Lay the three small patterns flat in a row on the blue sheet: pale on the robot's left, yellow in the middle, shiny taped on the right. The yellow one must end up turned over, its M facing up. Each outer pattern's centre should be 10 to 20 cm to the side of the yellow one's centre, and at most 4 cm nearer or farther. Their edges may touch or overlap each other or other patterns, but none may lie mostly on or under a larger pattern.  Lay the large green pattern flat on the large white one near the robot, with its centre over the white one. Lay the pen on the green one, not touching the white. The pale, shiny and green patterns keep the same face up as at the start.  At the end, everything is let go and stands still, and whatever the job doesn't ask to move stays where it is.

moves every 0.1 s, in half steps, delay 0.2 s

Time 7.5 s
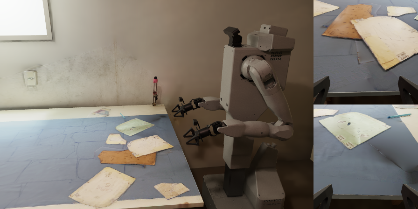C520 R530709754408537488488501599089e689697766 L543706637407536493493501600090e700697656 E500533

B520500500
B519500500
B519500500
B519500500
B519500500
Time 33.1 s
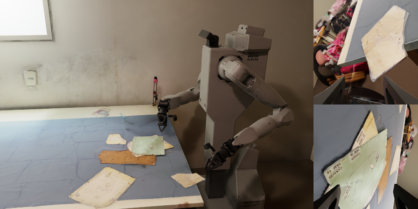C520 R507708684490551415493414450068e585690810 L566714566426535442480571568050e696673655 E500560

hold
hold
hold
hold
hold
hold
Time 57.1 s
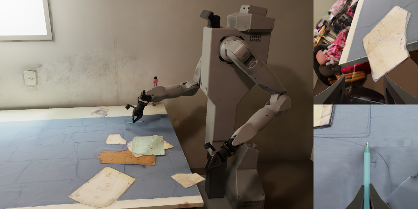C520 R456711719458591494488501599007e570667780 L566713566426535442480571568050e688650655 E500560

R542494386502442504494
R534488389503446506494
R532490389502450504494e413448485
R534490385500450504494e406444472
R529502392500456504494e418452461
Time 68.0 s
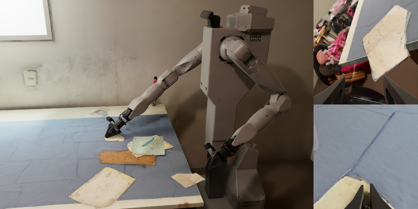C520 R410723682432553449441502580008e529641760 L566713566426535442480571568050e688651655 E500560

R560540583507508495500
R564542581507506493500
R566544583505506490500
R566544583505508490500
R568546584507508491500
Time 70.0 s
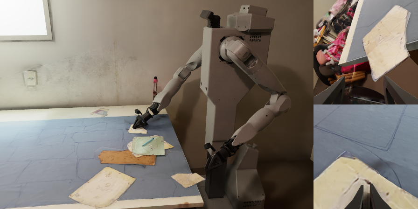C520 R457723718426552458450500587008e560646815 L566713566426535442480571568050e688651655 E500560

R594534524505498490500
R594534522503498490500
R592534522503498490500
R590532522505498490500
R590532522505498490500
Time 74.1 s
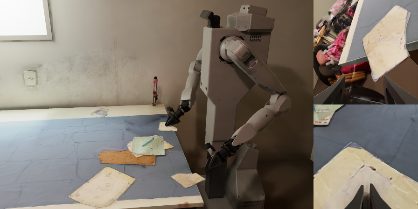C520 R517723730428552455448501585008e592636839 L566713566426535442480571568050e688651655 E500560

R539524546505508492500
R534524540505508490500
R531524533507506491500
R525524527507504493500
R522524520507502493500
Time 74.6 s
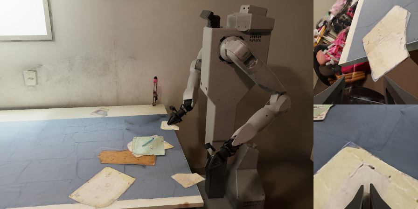C520 R521723735426552458452501588008e594634842 L566713566426535442480571568050e688651655 E500560

R520524518505502492500
R520524520505502492500
R520524518505502492500
R520524518507502491500
R520524518507502491500
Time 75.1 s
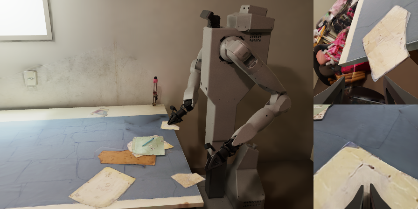C520 R521723736425552459452501588008e595633842 L566713566426535442480571568050e688651655 E500560

R520524518507502493500
R520524518505502492500
R520524518505502492500
R518516516507502493500
R515508514507502493500
R513490507507498495500
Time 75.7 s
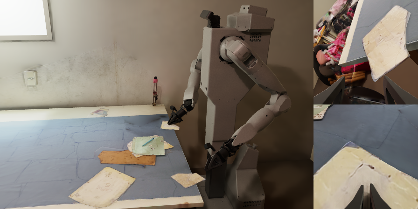C520 R521723736425552459452501588008e595633842 L566713566426535442480571568050e688651655 E500560

R508472501506496499500
R519460494515486512507
R532456485520474524507
R550464483527464533517
R558472488532462540514
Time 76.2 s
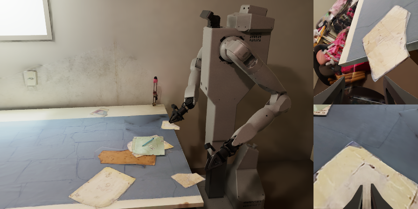C520 R525719736426553459447491584012e595630844 L566713566426535442480571568050e688651655 E500560

R558482488534460542517
R553492490534458542511
R549498491532460540516e519492506
R543502494532464538511e520494504
R536506500523474527509
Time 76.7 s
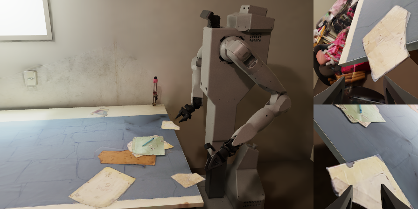C520 R539712730427538444432448552038e596627846 L566713566426535442480571568050e688651655 E500560

R538510498517482514500
R512502503509492507500
hold
hold
hold
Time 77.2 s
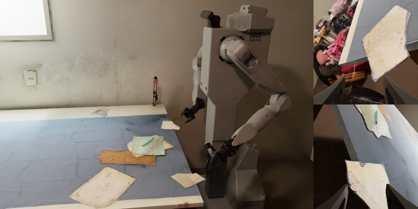C520 R545713729431534436436429531049e598626847 L566713566426535442480571568050e688651655 E500560

hold
R500504502503500508500
R498508502506498519500
R500518500514494536500
R503526494519492548500
R503532490522490555500
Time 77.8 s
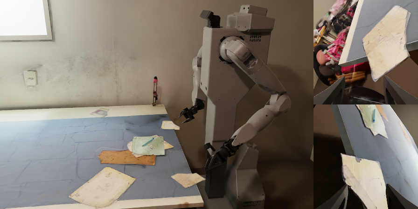C520 R544714732429531437442424528049e598626847 L566713566426535442480571568050e688651655 E500560

R501534492524490557500e530552461
R497532492523490553500e534552459
R497532490521492550500
R495534473513494530492
R474520459506498517492
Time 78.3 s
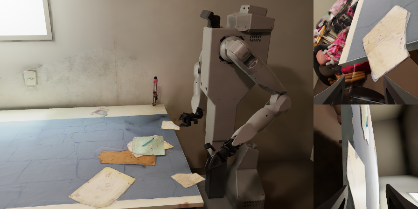C520 R540719732424507435485401507049e601637840 L566713566426535442480571568050e688651655 E500560

R460504456501500508490e510536463
R452496457498500504495e514532467
R477498469498500500495
R500500500500500500500
R500500500 B500500500
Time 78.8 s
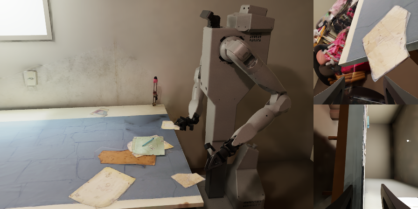C520 R532723726425499434502400499036e602646831 L566713566426535442480571568050e688651655 E500560

R500496500
R500496502
hold
R500498498500500500472
R500498498500500500472
R500500500498500498500
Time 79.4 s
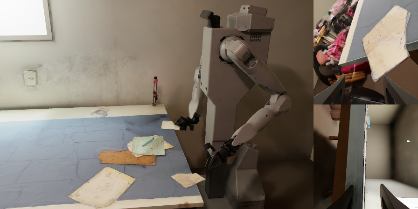C520 R532724726425500434502400498027e603646832 L566713566426535442480571568050e688651655 E500560

R502502500498500498516e523504494
R502502500498498498496e527504495
R508506501500500498491
R513506495
R505498494
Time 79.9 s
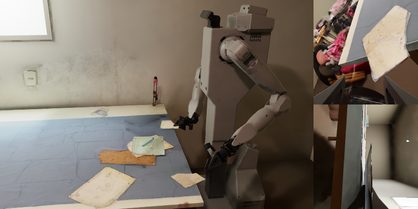C520 R532723727425499434501400500003e605646832 L566713566426535442480571568050e688651655 E500560

R502488498
R502478498e523492506
R502456498e527482515
R510444499
R518458500
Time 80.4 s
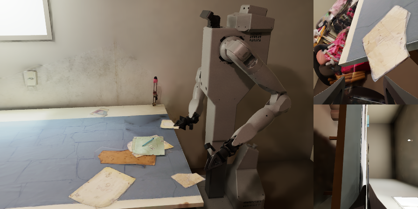C520 R531723726425500434500400499002e607647831 L566713566426535442480571568050e688651655 E500560

R507468507
R502484504
R502494502e512496501
Re512498499
R504498500
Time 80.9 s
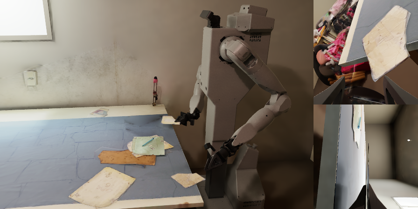C520 R532714726425500434500400500002e609642835 L566713566426535442480571568050e688651655 E500560

R508500497
R506498499
hold
hold
hold
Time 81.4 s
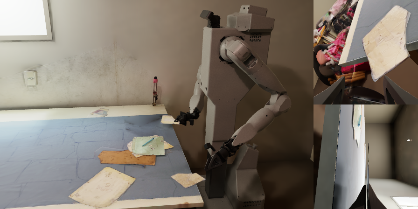C520 R532714727425500434500400499002e610642836 L566713566426535442480571568050e688651655 E500560

hold
R484486498493500493498
R470474499483500486498
R434446499469502475498
R408428498457504465499
R387408500450506463499e483494504
R386406498448504460498e482498500
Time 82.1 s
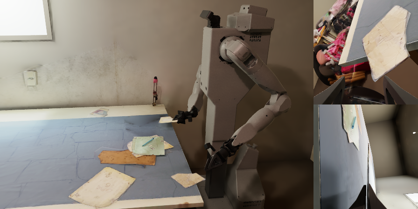C520 R526709725425502434484403516002e608642836 L566713566426535442480571568050e688651655 E500560

R394416493446504456499
R401428489445502454498
R388434492442506456499
R420452496465504474499
R420456492465504474499
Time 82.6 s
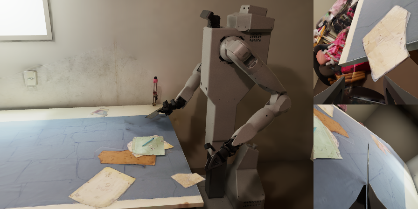C520 R498690725422503437451434557002e602642836 L566713566426535442480571568050e688651655 E500560

R450478493474502477499e488518479
R428474494465506470499e482528466
R444482494470504477499
R422472492461506470498
R440476496472504479498
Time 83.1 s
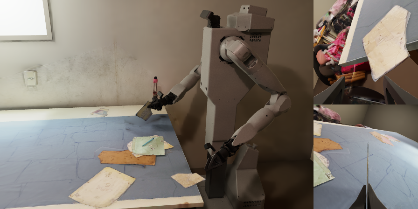C520 R480682724421504439441467574002e596646831 L566713566426535442480571568050e688651655 E500560

R408476496461508470498
R388486494447508454499
R414490491459508466498
R409488488461510470498e465540430
R441496488470504477498e478530445
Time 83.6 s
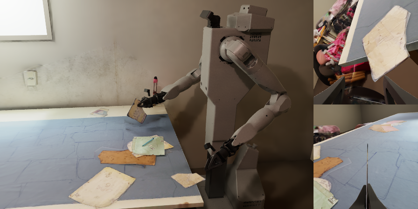C520 R461679724419507442443513581002e589653821 L566713566426535442480571568050e688651655 E500560

R416516495460510464498
R441512490469506473498
R423510486463508468498
R443502488472506477499
R416510499467512468498
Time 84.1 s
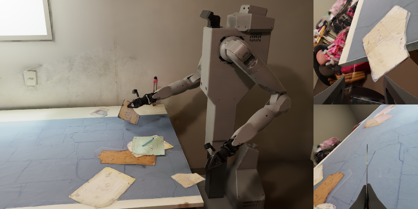C520 R444682722418512444456549575002e582660807 L566713566426535442480571568050e688651655 E500560

R441506492472508475498
R431530487467510468498e461518415
R451522487476508477498
R431544489467514466499e455510413
R452536483477508473499
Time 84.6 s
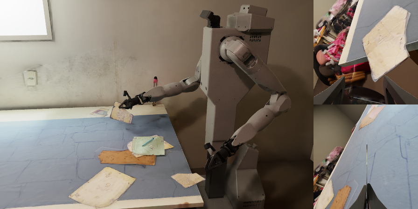C520 R430684722417517446473572564002e574663795 L566713566426535442480571568050e688651655 E500560

R429538487471514469498
R450522483476508479499
R428540496473516471498
R451524487478508480498
R439550490475514469498
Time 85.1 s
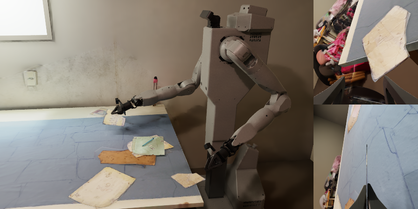C520 R414696721417527451502589545002e562664777 L566713566426535442480571568050e688651655 E500560

R430542481469512469499
R441540486477512471498
R458520480484506482498
R463524486486506482499
R479530494493504485514
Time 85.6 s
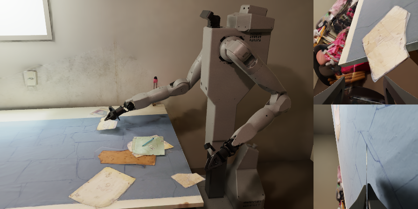C520 R401709721420538454529592526002e548658763 L566713566426535442480571568050e688651655 E500560

R490514495499500494505
R497498494500500500518
R500500496500500498514
R501502494501500494529
R501502494503500492520
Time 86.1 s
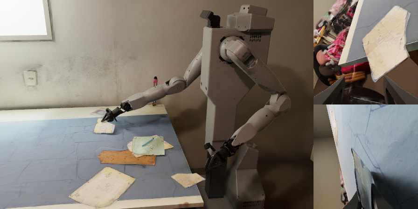C520 R396712721421541454535591521011e540653758 L566713566426535442480571568050e688651655 E500560

R499498494505500492529
R497498494505500490520
R504494500503500492522
R510488503501500494512
R527486515500500498506
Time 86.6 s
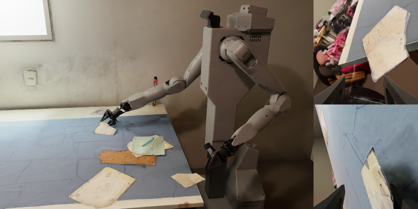C520 R398716721425550456543587526060e541653758 L566713566426535442480571568050e688651655 E500560

R546496525
R553490534e566544525
R548474537e562538523
R532466519
R522466500
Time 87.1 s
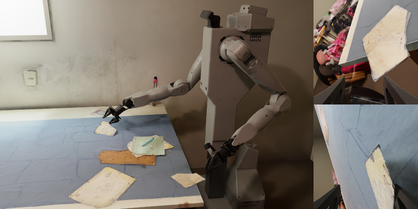C520 R405711724426551456544586525068e549659761 L566713566426535442480571568050e688651655 E500560

R506472503
R500484500
R500496498
hold
hold
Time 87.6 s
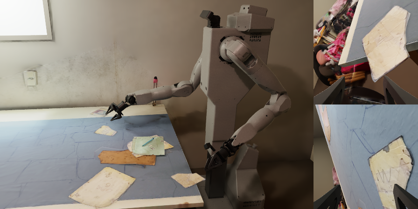C520 R408705726425550456543587526068e555663764 L566713566426535442480571568050e688651655 E500560

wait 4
Re500504502 Le502502500
Re502510502 Le504506500
Re502516502 Le506510501
Re502522500 Le508514501
Re502524502 L502504500e508516501
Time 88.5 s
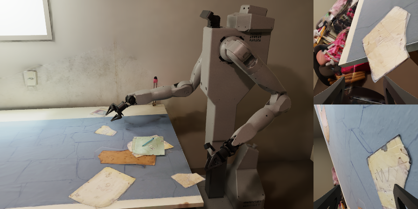C520 R409706725426551456544586526068e555663764 L565712566426534442480571568050e688651655 E500560

Re502526502 L504508500e508516501
Re502526502 Le508516501
Re502526502 Le508518501
Re502526502 Le508518501
Re502526502 Le508518501
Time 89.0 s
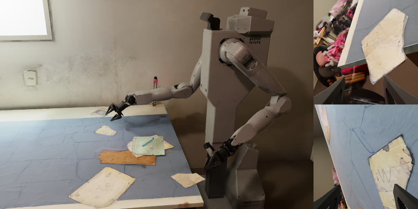C520 R408705725426551456543586526068e555666764 L565713567426534442480571568050e689653655 E500560

Re502524502 Le508518501
Re502526502 Le508518501
Re502524502 Le508518501
Re500524502 Le508518501
Re500524502 Le508516501
